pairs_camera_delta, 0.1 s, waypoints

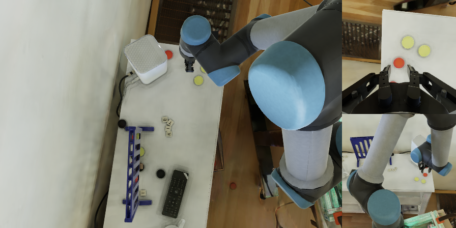R 63 -196 1060, 0 7 100, -3 100 -7, 40. Camera 1088, 0 -7 -100

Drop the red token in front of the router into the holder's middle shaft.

position x=+1 y=+1 z=+10 rotation rx=+0.2 ry=+0.1 rz=-0.2
